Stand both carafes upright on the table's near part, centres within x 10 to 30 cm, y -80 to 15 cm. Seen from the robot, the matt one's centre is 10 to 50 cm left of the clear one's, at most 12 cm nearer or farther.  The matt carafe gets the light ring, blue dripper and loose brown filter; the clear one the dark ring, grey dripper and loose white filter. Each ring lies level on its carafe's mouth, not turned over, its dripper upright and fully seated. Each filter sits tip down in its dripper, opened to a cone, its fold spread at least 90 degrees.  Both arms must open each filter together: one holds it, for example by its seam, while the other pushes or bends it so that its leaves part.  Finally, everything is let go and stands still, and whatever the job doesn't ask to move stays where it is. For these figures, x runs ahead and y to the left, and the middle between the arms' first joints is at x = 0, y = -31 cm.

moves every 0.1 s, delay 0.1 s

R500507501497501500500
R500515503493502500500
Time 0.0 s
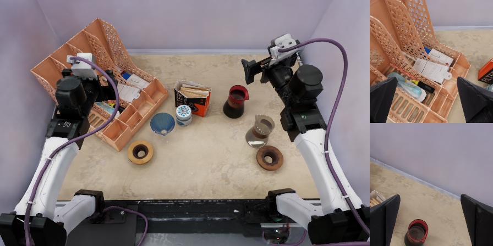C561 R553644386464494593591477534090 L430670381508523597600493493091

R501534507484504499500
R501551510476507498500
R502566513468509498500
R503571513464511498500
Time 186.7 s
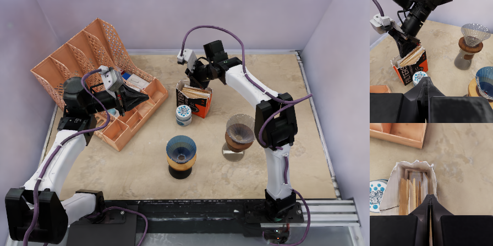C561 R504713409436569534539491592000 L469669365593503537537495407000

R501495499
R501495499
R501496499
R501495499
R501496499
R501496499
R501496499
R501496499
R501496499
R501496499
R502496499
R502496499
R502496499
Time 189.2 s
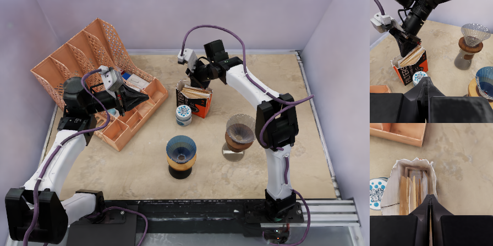C561 R505712408437569534539490592000 L469669365593503537537495407000

R498503502
R497502502
R497503502
R497503502
R497503502
R497503502
R497503502
R497503500500499500500
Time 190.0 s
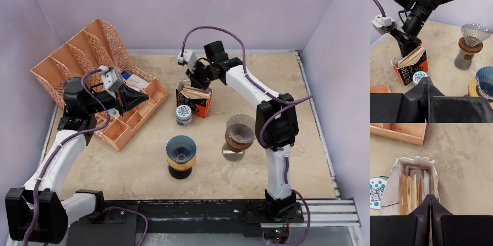C561 R505713408437570534539491592000 L469669365593503537537495407000

R497503498
R497502497
R497501496
R497498497
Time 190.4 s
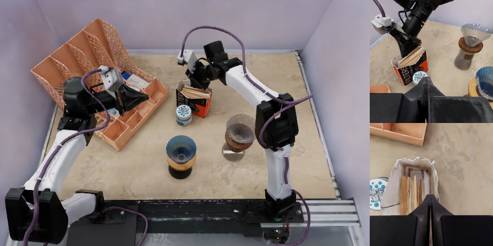C561 R505713408437569534539491592000 L469669365593503537537495407000

R498496497500499501500
R498496498
R498495498
R498495498
R498495498
R498495498
R498495498
R498495498
R499495498
R499495498
R498496498
R498496499
R498496500
R498496501
R498496503501500501500
R497496504
R497496505
R497495505
R497495505
R497496505501500501514
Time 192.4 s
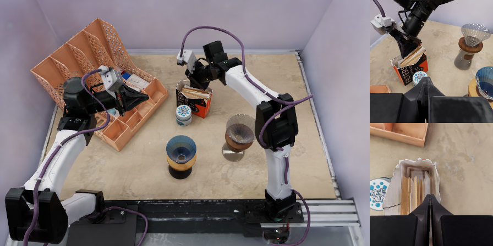C561 R504713408436569534539490592000 L469669365593503537537495407000

R497498504501500501506
R497498503501500501506
R498500503
R498500503
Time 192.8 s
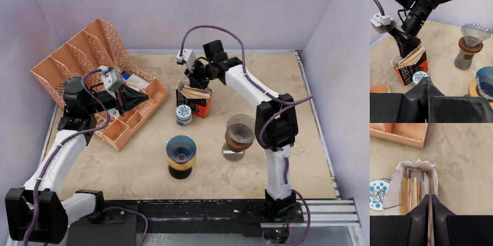C561 R504712408436569534538490592004 L469669365593503537537495407000

R499501503
R499501502
R499503501
R499503501
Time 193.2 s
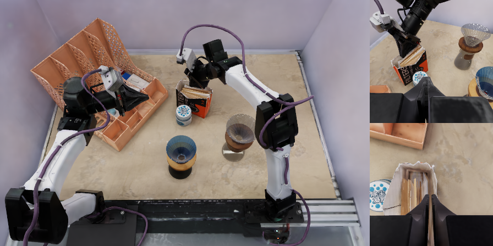C561 R504711409436568535538489592004 L469669365593503537537495407000

R499503502
R499503501
R500503501
R500504500
R500504500
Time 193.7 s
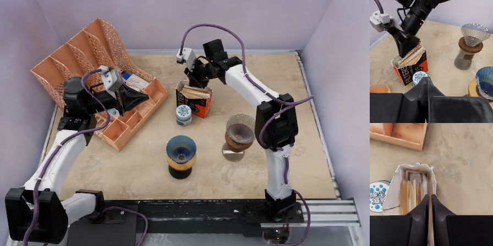C561 R504711409436568535539489592004 L469669365593503537537495407000

R500504500
R501504500
R501504500
R501504500
R501503500
hold
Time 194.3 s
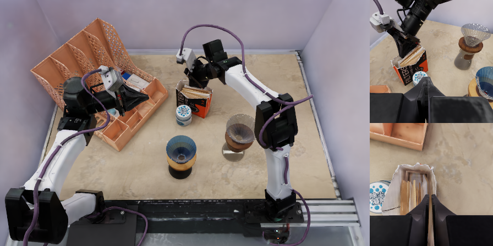C561 R503711409436568535539489592004 L469669365593503537537495407000

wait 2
R501501500
hold
R501503500
R500504499499500499500
R500505499
R500507500
R501507499
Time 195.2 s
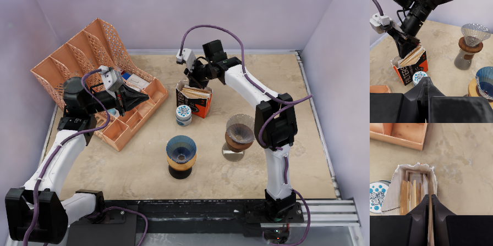C561 R503712409436568535539490592004 L469669365593503537537495407000

R500506499499500499500
R500505499
R500506499
R500505499
R500505499
R500505498
R500505498
R500506497
R499505496498499499500
R499504496
R499502495
R499500495499499499500
R499497495
R500497495500499500500
R500496495
R500496495
R500496495
R500496495
R500496495
R500496495
R500496496
R501497496
R502497497
R503497498
R504497499500501500500
R504497500
R505497501
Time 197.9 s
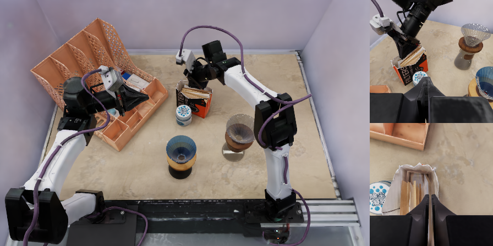C561 R503713409435568534538490592004 L469669365593503537537495407000

R505497501
R506497502
R506497502
R506497502
R505497501
R504497501
R503497500
R503497500
R502497500
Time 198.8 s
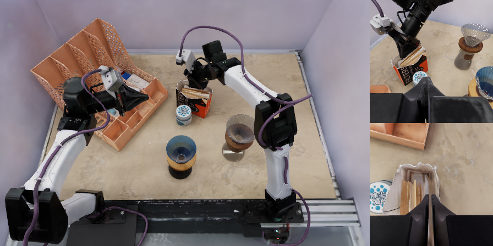C561 R503713408435569534538491592004 L469669365593503537537495407000

R502497501
R502497502
R501498502
R501498502
R500499502
R500499502
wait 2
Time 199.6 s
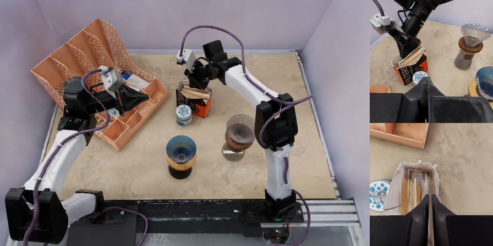C561 R504712408436569534538491592004 L469669365593503537537495407000

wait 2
R499500502
R499501502
R498502503
R498503503
R498504503500500500500
R498506503
R498507503
R498507503499500499500
R498507503
R499507503
R498507503
R498507503
R498507502
R497507501
R497508499
R497506498
R496505496
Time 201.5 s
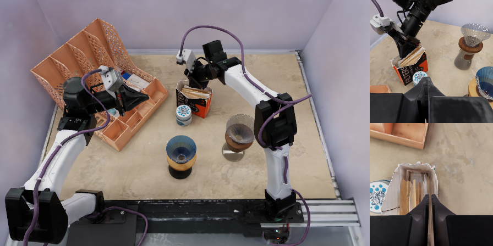C561 R503713409436569534538491592004 L469669365593503537537495407000

R495505496499499499500
R495504495
R497503496
R497501496
R497499496500499500500
R497497496
R497497496
R497496496
R497496496
R497496496
R497496496
R497496496
R497496496
R497496496
R497496497
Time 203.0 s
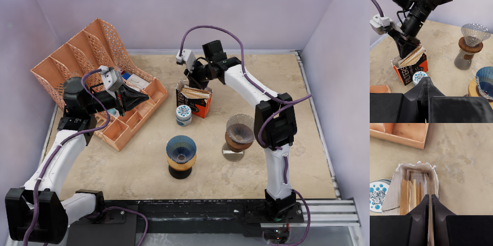C561 R503713408436569533538491592004 L469669365593503537537495407000

R499496498
R501497500501501500500
R502497501
R504497502
R505497503
R505497504
R506497504501502500500
R506497504
R506497504
R506497504
R506497504
R504497503
R504497503
R504497503
R503497502
R503497502
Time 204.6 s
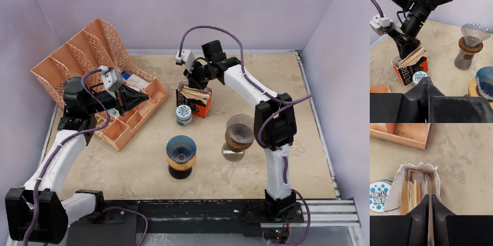C561 R503713408436569533538491592004 L469669365593503537537495407000

R502497501
R501498501
hold
hold
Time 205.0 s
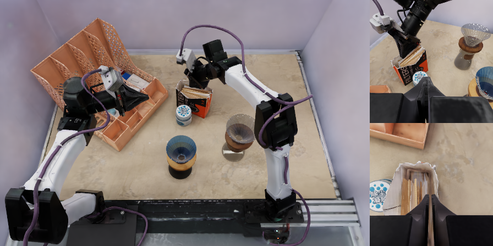C561 R504712408436569534538491592004 L469669365593503537537495407000

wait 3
R500502501
R500504501
R500506501
R500508501
R500510501499500500500
R500510501
R500511501
R499511501
R499511501
R500511501
R500511501
R500511501
R500511500
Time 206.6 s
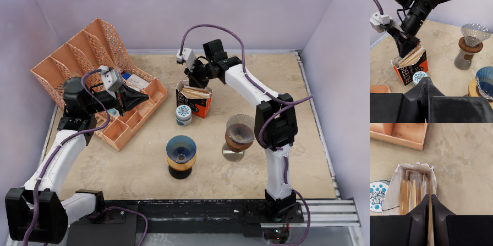C561 R504711409435568535538490592004 L469669365593503537537495407000

R500511499
R500510499
R500509499
R500507499
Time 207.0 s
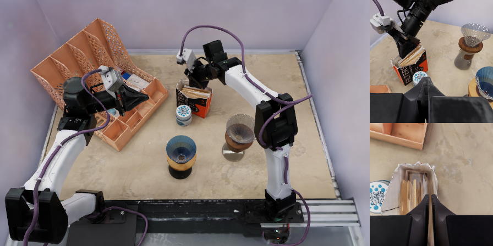C561 R504712409435568535538490592004 L469669365593503537537495407000

R500506500
R500503499
hold
hold
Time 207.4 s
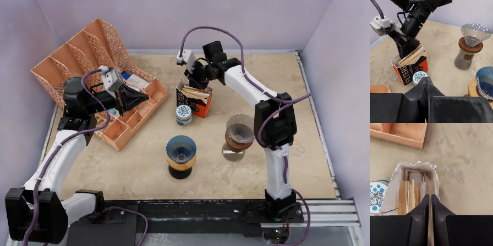C561 R504714409436569534538490592004 L469669365593503537537495407000

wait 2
R500501498
R500502498499500499500
R501502497
R501501497
R501502497
R501501497499500499496
R501501497
R500500498
R500500498
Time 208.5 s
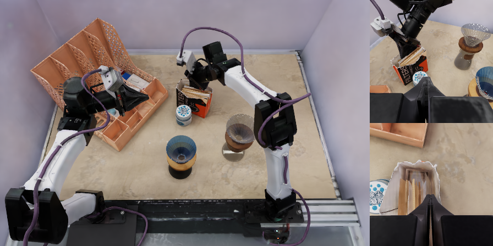C561 R504714409436569534538491592000 L469669365593503537537495407000

R500500498
R500500498
R501500498
R500499498498500500500
R499498497
R498495497497500501500
R497492496496500501500
R497486496496500502500
R497481498497500502500
R496475501498500503500
R495471502499500503500
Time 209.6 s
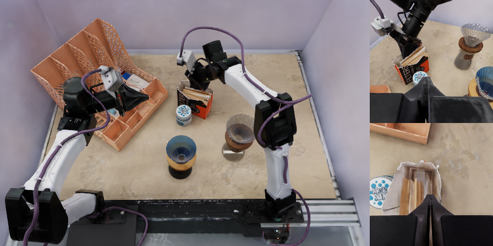C561 R505713407437571531538494592000 L469669365593503537537495407000

R495471503499500504500
R495473501499500504500
R495479501499500504500
R495483501499500504500
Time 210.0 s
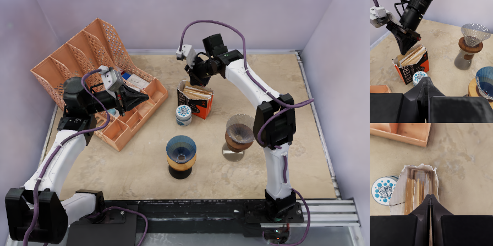C561 R504707407437572530538495592000 L469669365593503537537495407000

R495486502499500504500
R494487503500500504500
R494488503501500504500
R494488503501500504500
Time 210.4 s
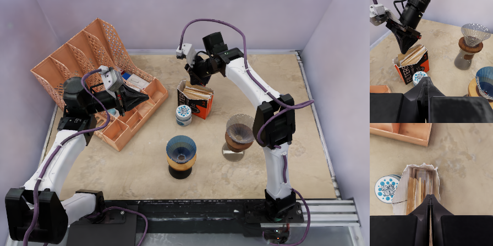C561 R505706407438572529539496592000 L469669365593503537537495407000

R494488503501500504500
R494488503501500504500
R495489504501499504500
R496492503501499503500
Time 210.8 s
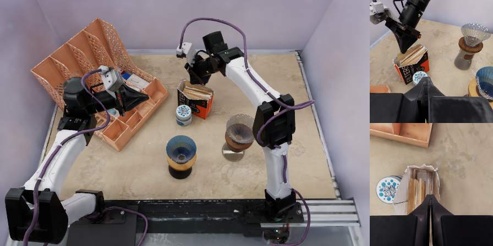C561 R504705407437571530539496592000 L469669365593503537537495407000

R497496502
hold
hold
hold
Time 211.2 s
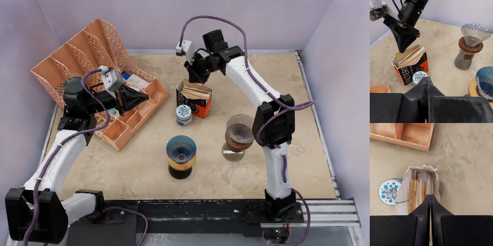C561 R503704407435570529538497592000 L469669365593503537537495407000

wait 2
R501499501
R501494501
R502490501502500500500
R504477500
R507468497503499500500
R510457495504499502500
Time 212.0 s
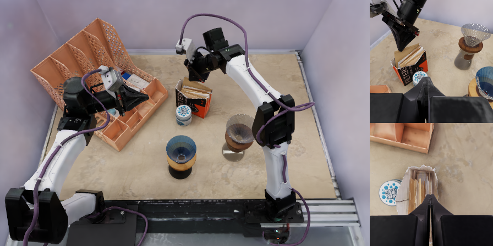C561 R503700408434569530539496592000 L469669365593503537537495407000

R513453493503499504500
R518447493504499508500
R520436494506500511500
R517438486516504502500
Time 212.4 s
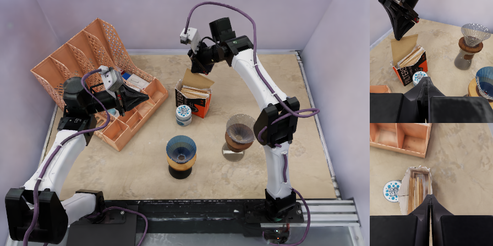C561 R506689409431565532539496592000 L469669365593503537537495407000

R512440477525509492500
R505449467529511484500
R500457467532512480500
R499467472533514477500
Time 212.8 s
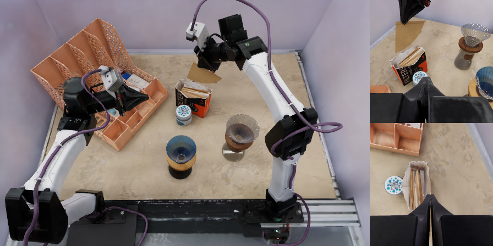C561 R509675402436561546544480588000 L469669365593503537537495407000

R506479477533518474500
R510482478533520472500 L502500502496500500530
R511476475535520472500 L505500503493501499530
R512469473537520474500 L511499508484501497525
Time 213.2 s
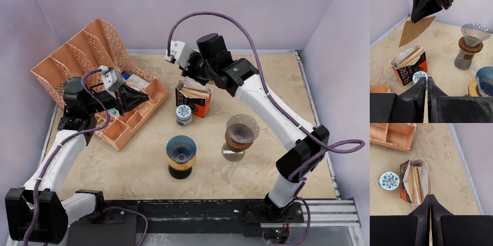C561 R504670390453559565540448576000 L469669366593504537537495407017

R514465472538521475500 L515497512476502495500
R514465473537520477500 L521495515467502493500
R514467473535520478500 L523496516462502492500
R514470477531519482500 L525497516458502491500
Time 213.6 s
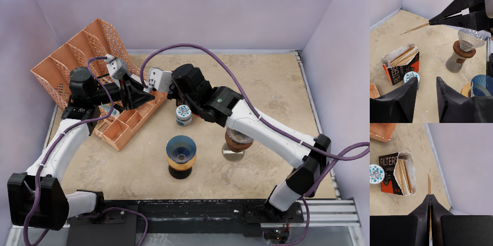C561 R500664378470545584529420553000 L474669370594507534534475410030

R515471480529518486500 L525498515457502491500
R517481481528518487500 L525497514456502491500
R517492480528517485500 L525496513456502491500
R516501483521513485500 L526494512456503490500
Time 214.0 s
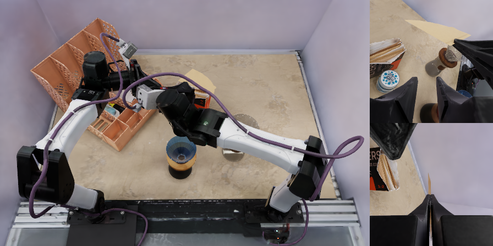C561 R498662372483527595518406530000 L481670376595512528530439426030

R515503488514509486500 L526493511456504490500
R516494494509508493500 L527492510456505490500
R515494496507507496500 L527490510457506489500
R515496496505507497500 L527488510457506489500
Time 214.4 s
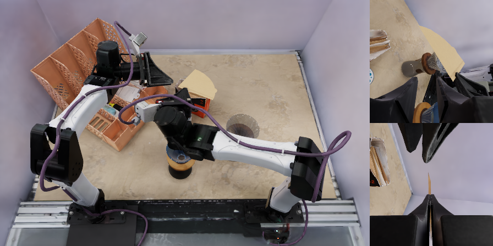C561 R497663369488517598508402518000 L488671381596514522523413457030

R515499496504507497500 L526487510458506489500
R515500495503506497500 L525486510461505490500
R514500495502506497500 L524485510464505490500
R513500495502505498500 L519485506471504491500
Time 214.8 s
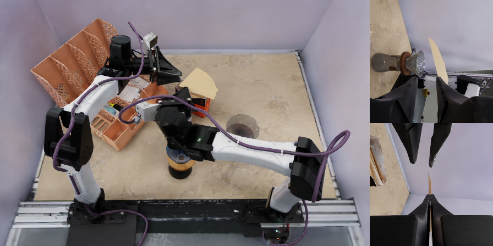C561 R498663369490515598506401516000 L496671386598514515514401496030

R510495496502504500500 L515487504478504493500
R507495496501503501500 L509488500487504495500
R503495498 L505487498494504496500
R500497499 L504487497499504497500
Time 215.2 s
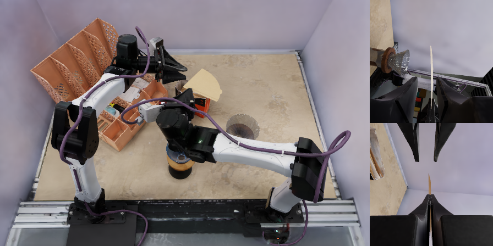C561 R501663368494514599505401514000 L500671388599512512510402520030

L503489496501504497500
L503490497502503498500
L503491497502503498500
L503493497502503498500
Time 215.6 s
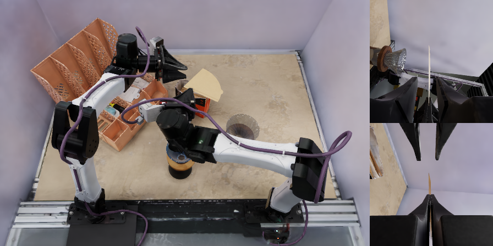C561 R502663368495513599506401514000 L500669387599511511508403522030

L503496498502502499500
R498499500 L502499499
R498498500
R498498500
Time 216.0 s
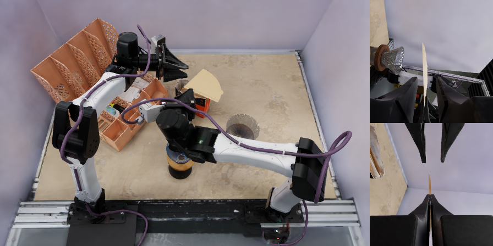C561 R502663368495514599506401514000 L501668387599509509507402520030

R498499500
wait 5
L499502498
L499502496
L505503497
L511504498500499501500
L519505499
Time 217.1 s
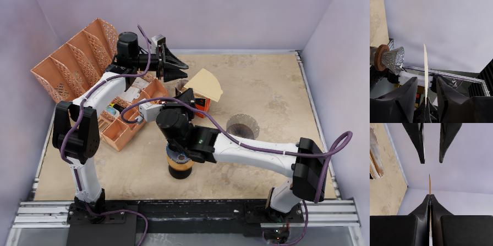C561 R501663368495514599506401514000 L501668387599509508507402520030

L525505501
L526505504
L524504506
L517501505
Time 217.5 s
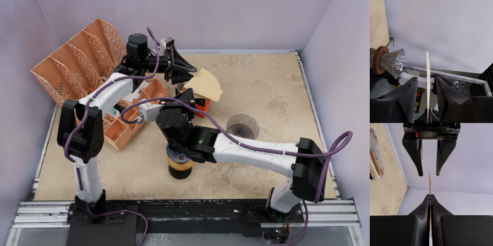C561 R501663368495514599506401514000 L508670385599511506509402520030

L511499505500498500500
L506497505
L503496505
L501498503499498500471
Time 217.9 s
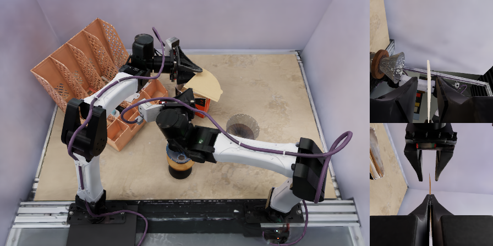C561 R501663368495514599506401514000 L512670386599511506509402519030

L501500502499498500471
L501500502499498500482
L501500502
L501500502
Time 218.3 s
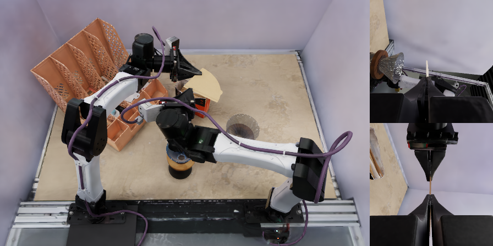C561 R501663368495514599507401514000 L512670386599511507509402519000

hold
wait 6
R499500501500499499514
R499500501500499499514
R499500501500499500513
